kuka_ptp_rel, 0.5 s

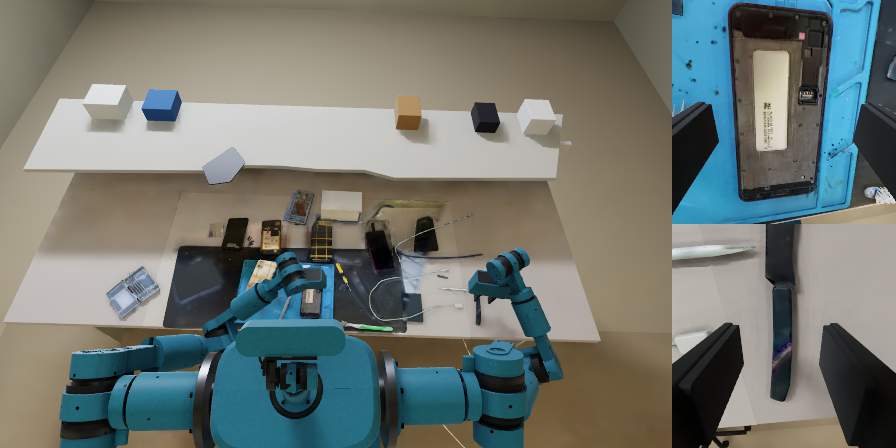R joints 122 -53 69 100 47 -116 -145, 362 -589 53, 0 -1 -100, -17 -99 1, 39. L joints -109 -114 151 -95 -4 112 -65, 402 -2 59, 14 -18 -97, -5 -98 18, 72. Camera -117 -45 1299, 53 -3 -85, -2 -100 3

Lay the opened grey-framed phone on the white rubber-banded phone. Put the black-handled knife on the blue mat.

R: GRIP(38.0)
L: PTP_REL {A1 1.43, A2 3.27, A3 1.91, A4 0.54, A5 -1.26, A6 -4.49, A7 0.04}
